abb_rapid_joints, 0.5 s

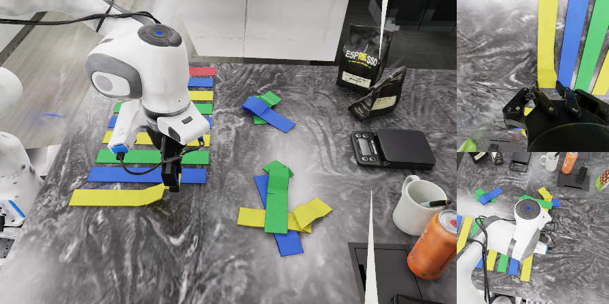R joints -23 -10 0 -134 -1 125 -14, 440 -188 72, -1 -1 -100, 15 99 -1, 49. Camera 472 -766 711, 11 71 -70, 99 -14 1
MoveAbsJ [-22.8,-9.6,0.1,-134.5,-0.7,124.8,-14.4], vmax, fine, tool0;
g_MoveTo 49.1;

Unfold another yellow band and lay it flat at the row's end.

MoveAbsJ [-22.0,2.4,1.1,-128.9,0.0,131.4,-12.9], vmax, fine, tool0;
g_MoveTo 9.6;
